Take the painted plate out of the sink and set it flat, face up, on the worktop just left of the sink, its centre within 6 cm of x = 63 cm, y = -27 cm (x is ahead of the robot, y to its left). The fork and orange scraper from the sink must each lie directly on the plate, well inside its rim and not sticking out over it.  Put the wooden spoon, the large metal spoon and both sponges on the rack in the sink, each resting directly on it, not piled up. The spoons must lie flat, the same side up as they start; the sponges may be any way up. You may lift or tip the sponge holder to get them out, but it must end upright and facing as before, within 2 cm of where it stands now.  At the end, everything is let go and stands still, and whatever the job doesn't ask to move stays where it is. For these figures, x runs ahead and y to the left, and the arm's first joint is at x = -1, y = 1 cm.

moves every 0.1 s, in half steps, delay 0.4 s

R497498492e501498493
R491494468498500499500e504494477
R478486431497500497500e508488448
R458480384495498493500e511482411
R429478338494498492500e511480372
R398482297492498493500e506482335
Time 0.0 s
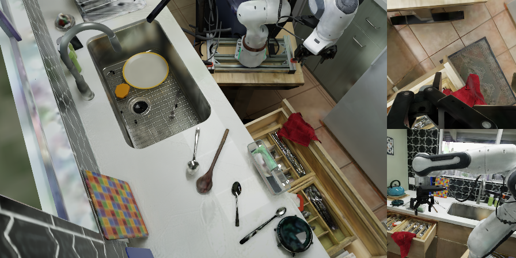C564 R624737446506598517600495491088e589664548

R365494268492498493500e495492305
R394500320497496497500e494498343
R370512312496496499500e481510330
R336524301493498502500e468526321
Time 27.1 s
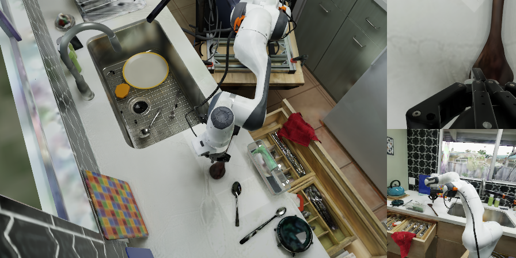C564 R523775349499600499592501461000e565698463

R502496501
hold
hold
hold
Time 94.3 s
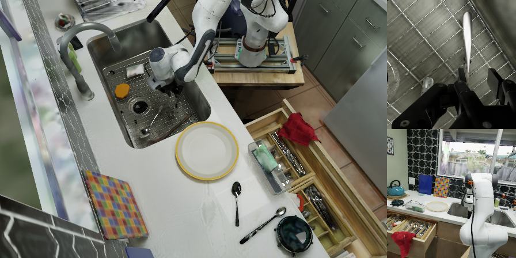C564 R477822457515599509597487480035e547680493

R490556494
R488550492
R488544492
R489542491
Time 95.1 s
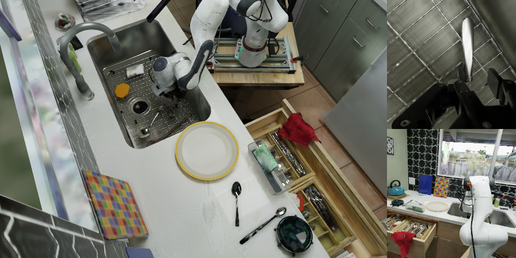C564 R479834459515598511597487481035e544685489

R485530490496498505465
R485528490497498503465
R484524491497498503469
R484522491497496503478
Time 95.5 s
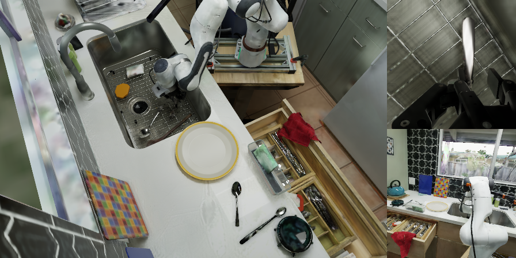C564 R479836459515598512597487481035e543686488

R484522491496496505488
R485522490496496505488
R485522490497496503488
R487522491
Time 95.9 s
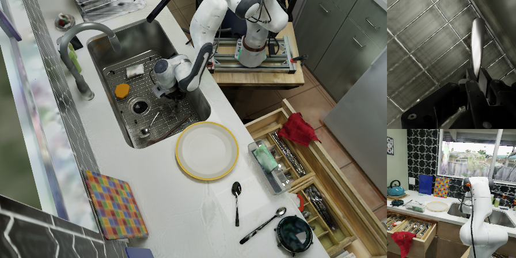C564 R479837459515598511597487480012e542687488

R488522492
R490522494
R490522494
R488508495
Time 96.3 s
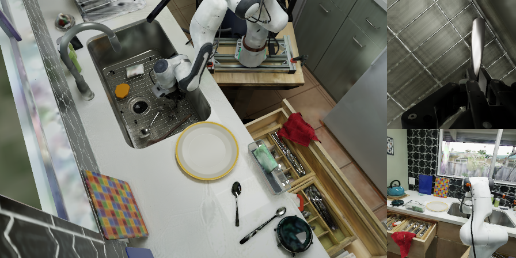C564 R479837459515598511597488480012e542687488

R488494495
R488472495
R490450494
R490432494
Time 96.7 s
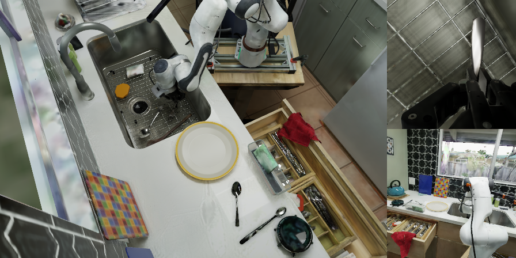C564 R478837458514598510597488481012e542687488

R493418496
R502426504
R506438511
R510454516
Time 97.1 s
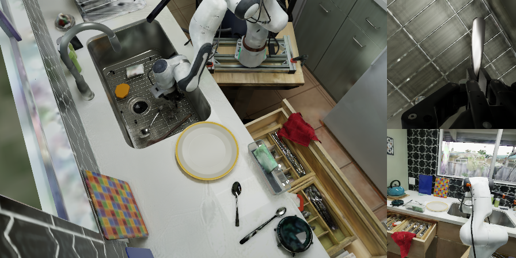C564 R476836456513599509598489482012e542687488

R511464518505500497490
R513468519507498498490
R511470515
R509476511
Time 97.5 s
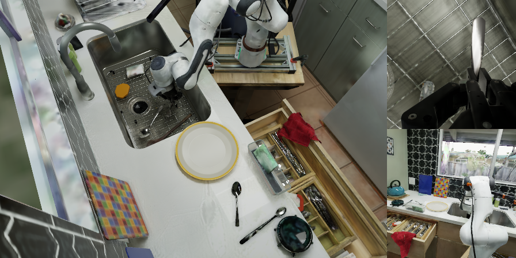C564 R474830454512599508598489482012e544685489

R510486504
R509496502
R504504501
R502506501
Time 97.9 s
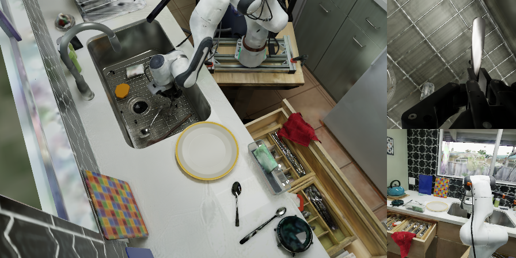C564 R475827456513599510598488483012e545683490

R497506500
R494504498
R494504498
R493504496
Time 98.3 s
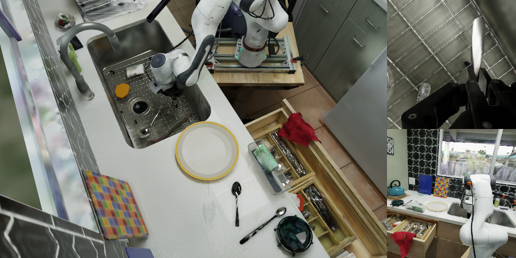C564 R477826457514598511598488482012e546682491

R493504496
R493504496
R493504496
R493504496
R494504498
R494504498
R496504499
R496504499
R498504499
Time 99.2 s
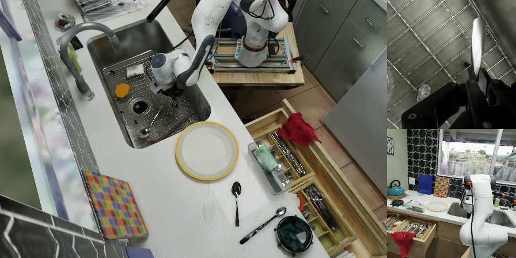C564 R476826457513599511598489482012e546682491

hold
hold
hold
hold
hold
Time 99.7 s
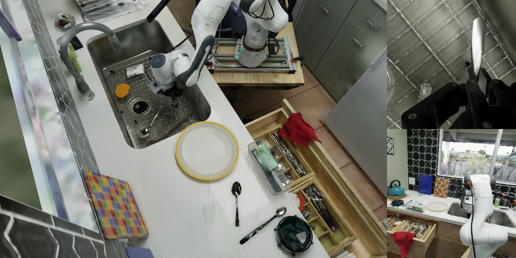C564 R476826457513599511598489482012e546682491

R506472487
R511446475
R523410446500502500490
R543382423498504499490
R556362408498508499490
R563356404498510499490
R563354409500512497490
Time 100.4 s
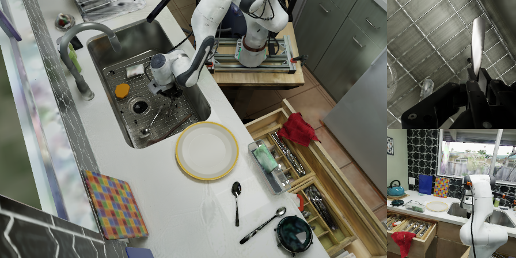C564 R475824454511599510598491482012e548681491

R559356414500514497490
R558362418500514497490
R557366420498514499490
R556384427500508497490
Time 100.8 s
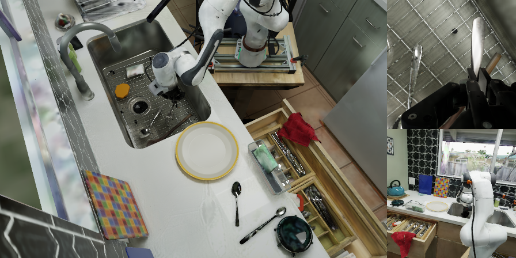C564 R480805438510599508597492478012e555676493

R555398434
R555418440503496497490
R555432440504492498490
R553444445504490498490
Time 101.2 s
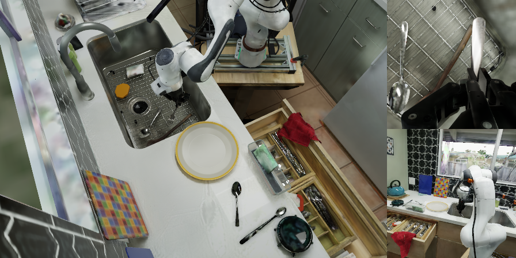C564 R487786423510599505596492472012e560673495

R556454442507488498490
R557460438507484498490
R553468440507484498490
R554478433507484498490
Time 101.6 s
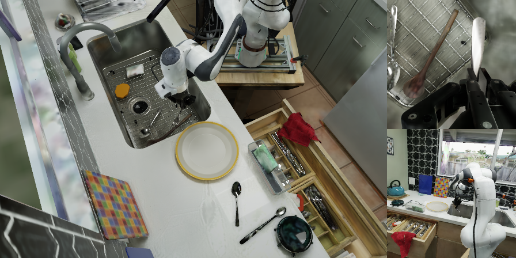C564 R493776412509600504596492475012e563672495

R553486430508484497490
R551492433508484497490
R552498428510484498490
R553502427508484499490
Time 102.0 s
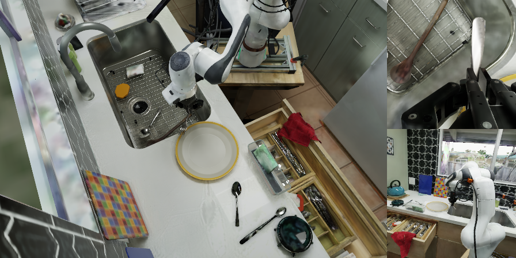C564 R500771403508600505598493482012e565673492

R548502433508486499490
R549508431508486499490
R551514430508486499490
R545516436508488499490
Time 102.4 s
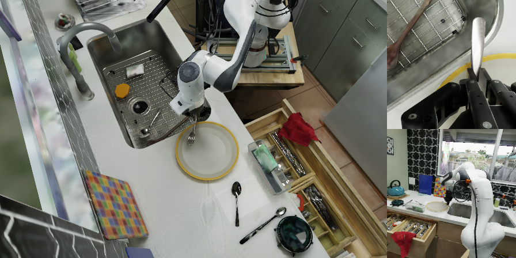C564 R508770392507599507599494490012e565676486

R542524443507490498490
R534528455507492498490
R527528466507494498490
R522526474507496498490
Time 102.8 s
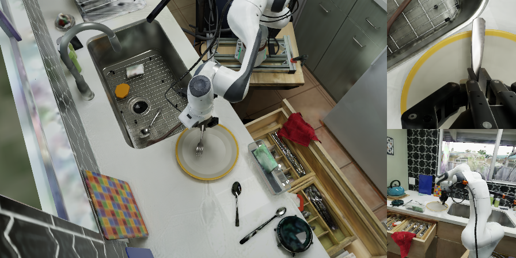C564 R515772381506599509600495496012e565680480

R520520480507496498490
R519514485507496498490
R516512490506498500490
R514512496
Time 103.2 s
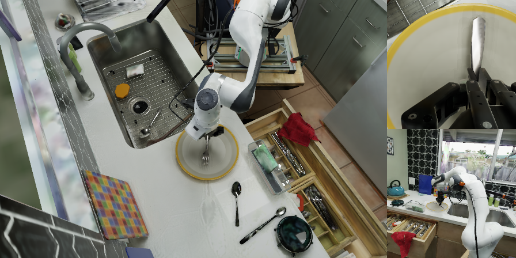C564 R519777374505599510600495500012e565685475

R514514499
R511514499
R511514499
R511514499
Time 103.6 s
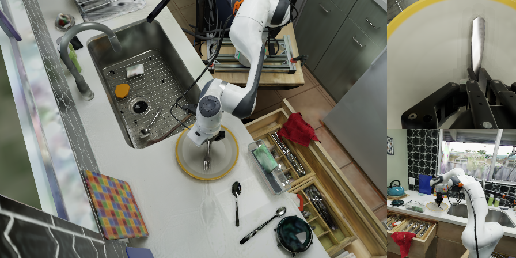C564 R520780372505599511600495501012e564687472

R513512501
R511510499503498497514
R513510501503498497513
R513510501503498497513
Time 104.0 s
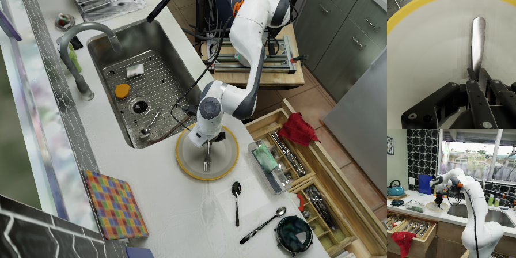C564 R520781372505599511600495501011e564688472

R511508499503498497505
R508502499
R504498501
R503494503
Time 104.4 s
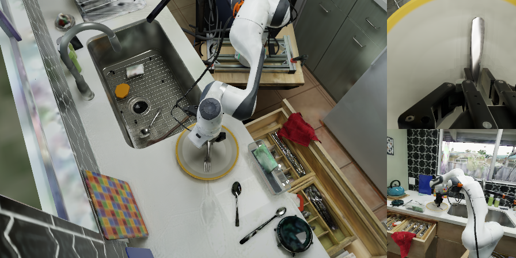C564 R520782372505599512600495501025e564688472

R502494504
R502496504
R502498504
hold
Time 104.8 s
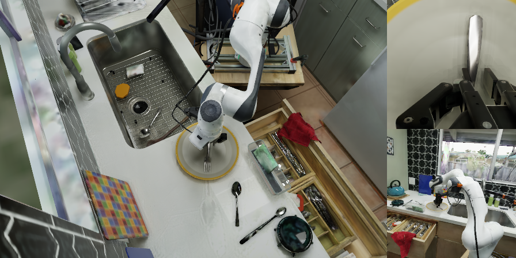C564 R521782371505599512600495501024e564689471

hold
hold
hold
hold
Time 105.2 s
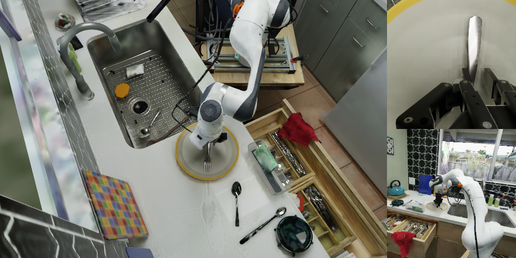C564 R521782372505599513600494501024e564689471

R500484500
R498466499
R501438496
R504416495
R529420488496494502500
R557432481493490502500
R568450480493488502500
R582466479493484502500
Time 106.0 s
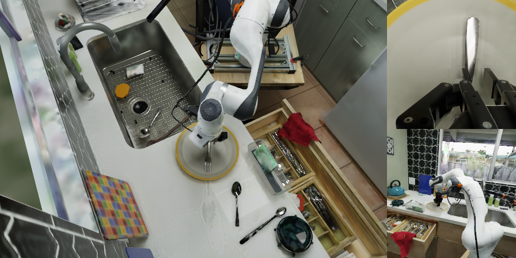C564 R522776371506599513600494501024e564688471

R587474480492484503500
R581482483492484503500
R581480483490482505511
R580478482488480505511
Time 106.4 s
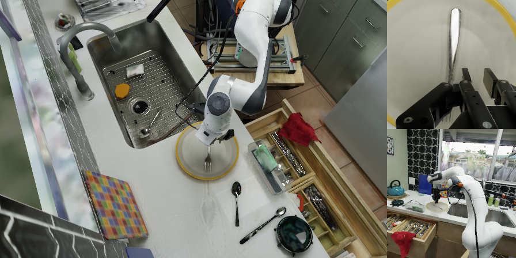C564 R530767367506599510600494507024e567687472

R574478482486480507508
R575476481486478507508
R575476481483476507508
R567478484485478505506
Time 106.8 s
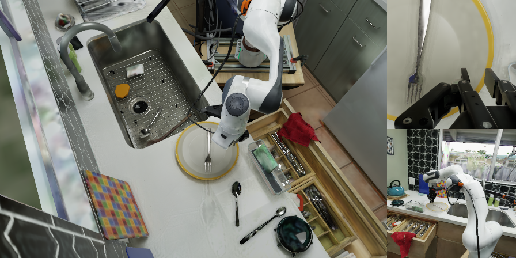C564 R543765362506600508599493515036e571685473

R568476483485478505508
R571474482485478505508
R563476483488480505505
R558476485488482505508
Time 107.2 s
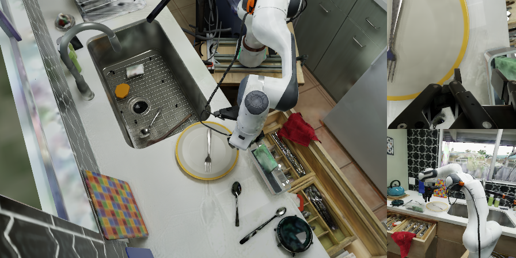C564 R556761358505600503597495525044e574683474

R549478487488484505508
R540480487489486504505
R532482488490488505500
R525484490490490505500
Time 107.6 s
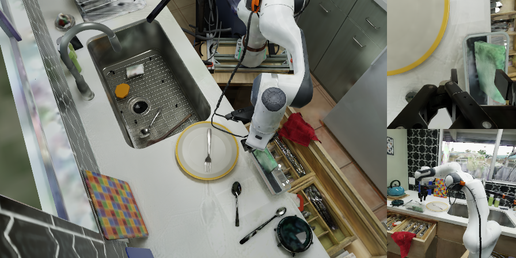C564 R567757355505600499594496533054e577682475

R520486489490492505500
R515492489490492505500
R514498491493494505500
R514502491493494505500
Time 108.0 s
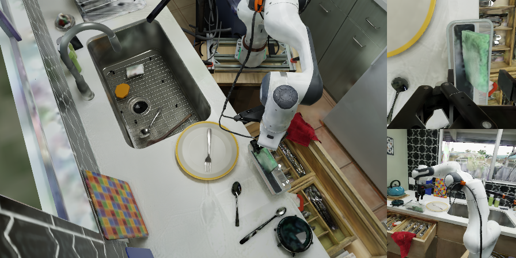C564 R573755353506600497592496538059e579681476

R514506491493494505500
R512508489493494505500
R506508490493494505500
R502508491493496505500
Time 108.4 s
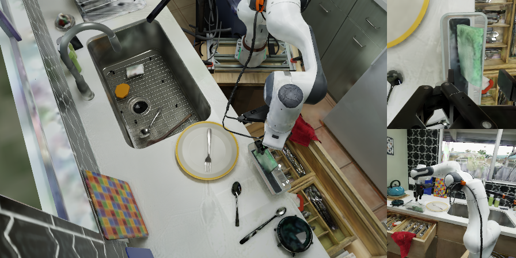C564 R576754353506600496592497540059e580681476

R498508490493496505500
R497508492493496505500
R497508492493496505500
R497508495493496505500
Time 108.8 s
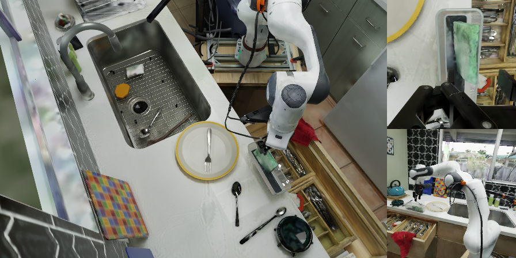C564 R578754352506600495591497541059e580681476

R497506497496498505500
hold
R499496504
R499494504
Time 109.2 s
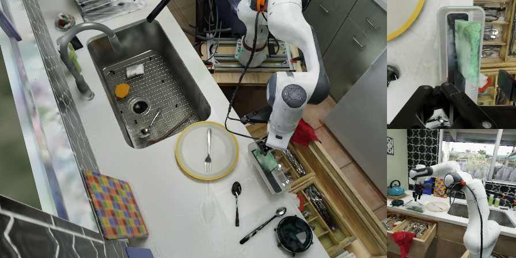C564 R577755351505600493591498542059e580681476

R498494506
R498494506
R497498503
hold
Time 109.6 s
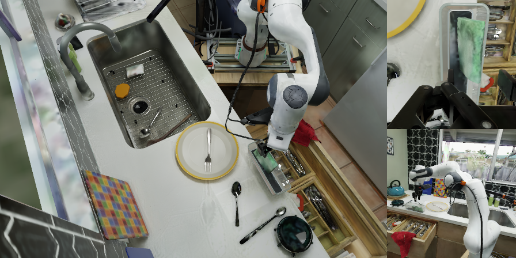C564 R578756351504600492591500542059e580681476

hold
hold
hold
hold
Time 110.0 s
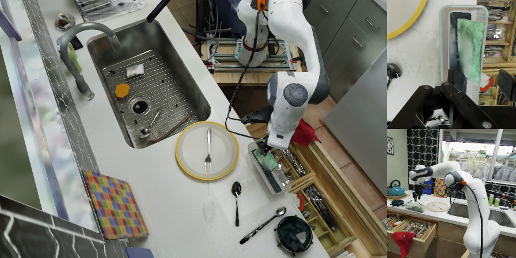C564 R577755351503600492591500542059e581680477

hold
R503530500
R503560503
R503572503
R503582503
R501582498
R502570494
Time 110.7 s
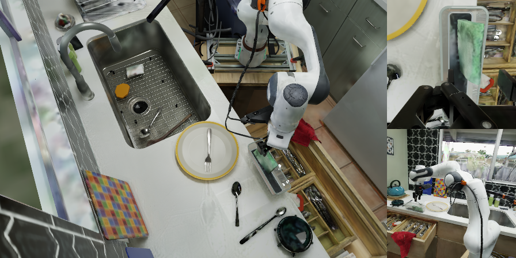C564 R577757352503600492591500542059e581680477

R501560493
R502548491
R501540490
R502534489
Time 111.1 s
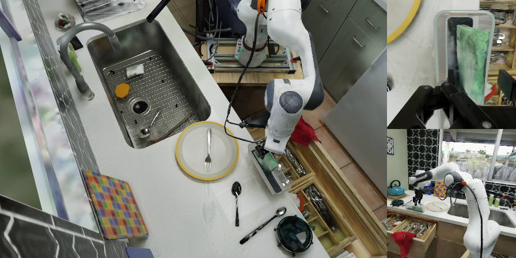C564 R578769353503600493591500542059e581680476

R502530489
R502528489
R499526489
R501522490500500500492
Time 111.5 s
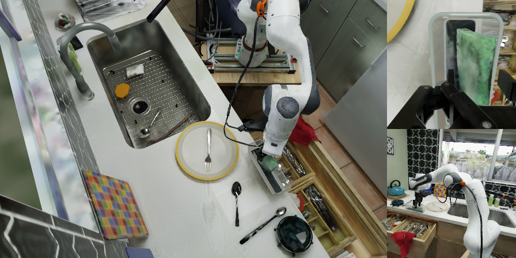C564 R578775353504600493591500542059e580681475

R501520490500500500492
R501510490500500500488
R499502489500500500493
R501494493498500499488
